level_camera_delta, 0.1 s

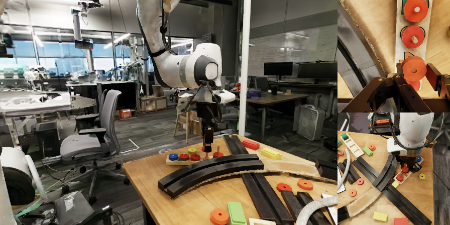R 129 275 614, 0 100 0, 9 0 100, 36. Camera 338, -1 23 97, 100 3 0

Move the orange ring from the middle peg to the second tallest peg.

R502505502500500500489
